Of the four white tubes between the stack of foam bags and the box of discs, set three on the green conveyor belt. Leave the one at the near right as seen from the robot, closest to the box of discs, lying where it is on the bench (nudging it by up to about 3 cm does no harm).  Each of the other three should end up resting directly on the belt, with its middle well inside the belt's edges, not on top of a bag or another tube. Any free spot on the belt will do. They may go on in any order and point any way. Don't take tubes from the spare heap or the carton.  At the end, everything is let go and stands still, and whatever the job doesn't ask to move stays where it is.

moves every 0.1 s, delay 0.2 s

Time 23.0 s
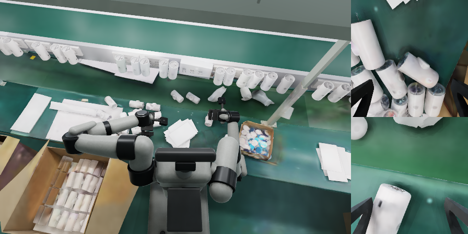C562 R563786408483582554598517506083e572752306 L461763370501600499500499400089e405676318

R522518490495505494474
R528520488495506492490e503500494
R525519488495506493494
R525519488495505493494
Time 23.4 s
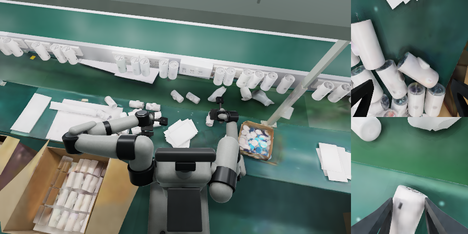C562 R559785408479581554598519508039e571753306 L461763370501600499500499400089e405676318

R525519488495505493494
R525505491495505494504
R525491492494505493500
R522479496495504494500
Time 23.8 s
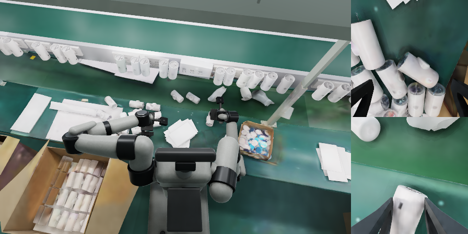C562 R560784408480581555598519508037e571753306 L461763370501600499500499400089e405676318

R507468504498501498514
R500475507
R501487506502500500495
R503502499499501500488
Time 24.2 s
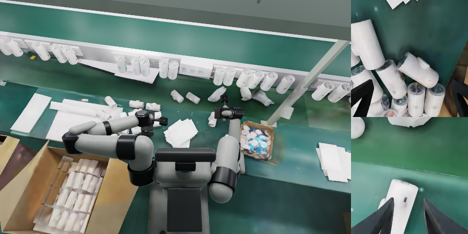C562 R566774408487585551599514503044e570752310 L461763370501600499500499400089e405676318

R502504498499501500492
R502501500
R502501500
hold
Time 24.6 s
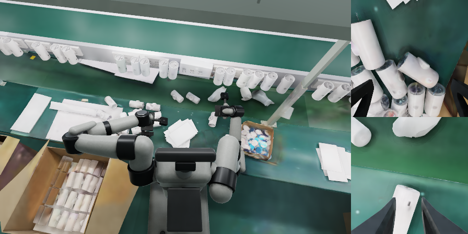C562 R566775408488585551599513502031e571751311 L461763370501600499500499400089e405676318

hold
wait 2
R499499499499498500540
R498498499499496499540
R497499498498491498539
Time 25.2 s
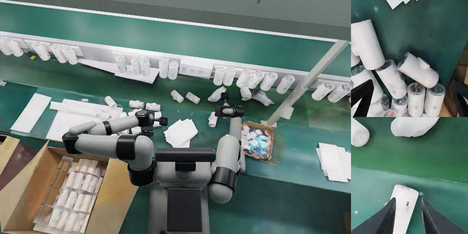C562 R567775407488585551599513502038e572751311 L461763370501600499500499400089e405676318

R496499499497487498520
R498499499496482497509
R499498500495478495500
R501498499495474493500
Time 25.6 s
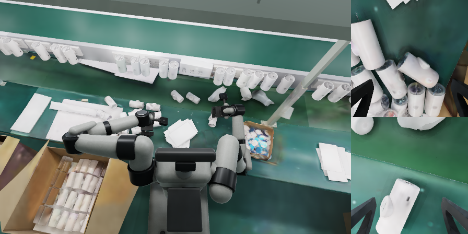C562 R566776406483588545598511515082e580744312 L461763370501600499500499400089e405676318

R504497499495471491500e551420519
R507496499495469489500
R509492501496469489500
R506490504498469489500
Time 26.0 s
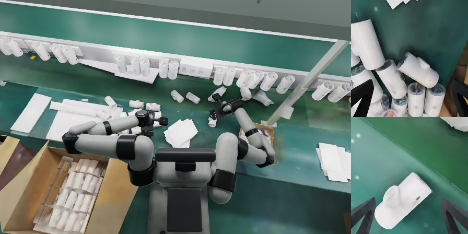C562 R562778404475593527586508551082e599721318 L461763370501600499500499400089e405676318

R503491504498469489500
R499493502497469489500
R498494502497469489500
R495494503499468490500
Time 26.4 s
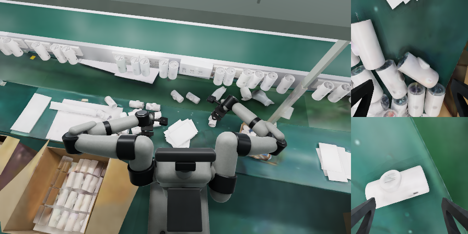C562 R564778402482598511556501583082e603700325 L461763370501600499500499400089e405676318

R493496501499467490500
R495497499499468489500
R496498499500468489500
R495498499501468489500
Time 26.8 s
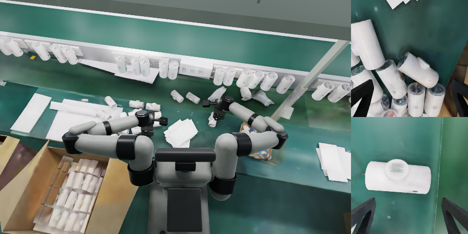C562 R564777402496600503515498599082e601692328 L461763370501600499500499400089e405676318

R496500498501468489500
R495501497502468490500
R495500497503468491500
R496500497503467491500
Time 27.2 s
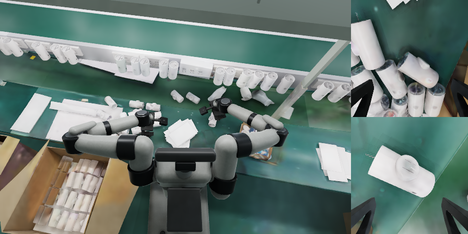C562 R563777402510599506470497595082e599688329 L461763370501600499500499400089e405676318

R497500498504467492500
R497500499505467493500
R497501498506467494500
R497501497507469496500
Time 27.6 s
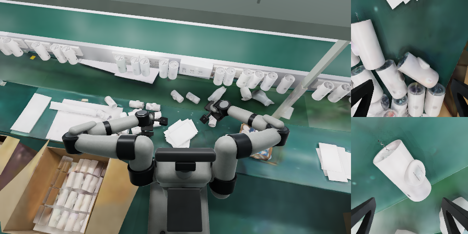C562 R561778401518597519426500568082e600684327 L461763370501600499500499400089e405676318

R496500496507471497500
R497500496504480498500
R498500497503487499500
R498500498501493500500
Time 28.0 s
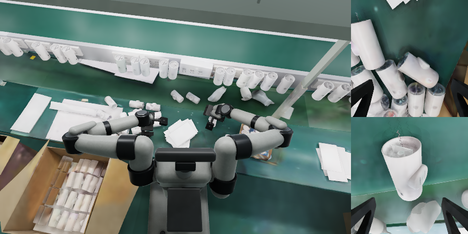C562 R560778401514593533408500538082e601682325 L461763370501600499500499400089e405676318

R498501496499497500500
R498501497
R498501497
R498501497
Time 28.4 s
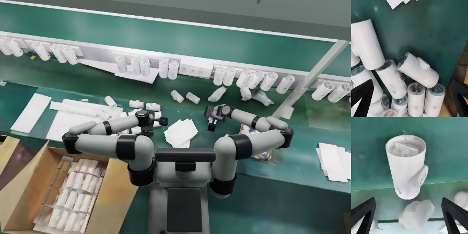C562 R560778401512592536405500531082e601681325 L461763370501600499500499400089e405676318

R497501497
R498501498
R499501498
hold
hold
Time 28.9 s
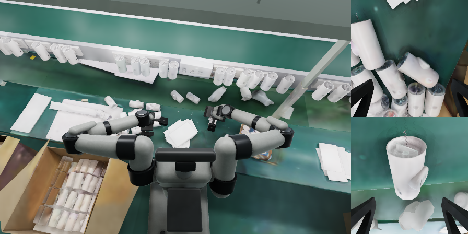C562 R560778401512593536405501530082e601682325 L461763370501600499500499400089e405676318

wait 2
R500507501
R500515502
R500521502
R499524501
R498523502
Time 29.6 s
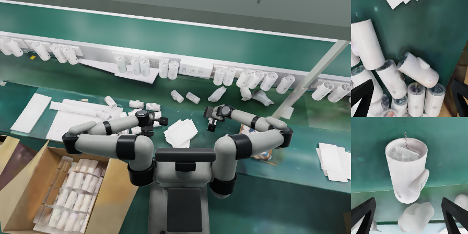C562 R560781401512593535404501530082e600683326 L461763370501600499500499400089e405676318

R499522502
R499517502
R500512502
R500505503502500501460
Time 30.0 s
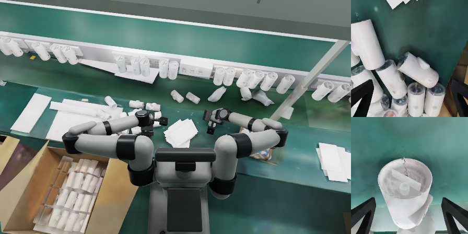C562 R560789401512593535404501529082e599688328 L461763370501600499500499400089e405676318

R500502502502500500460
R501500502501501500462
R502501502500501500482
R502501501500501500482
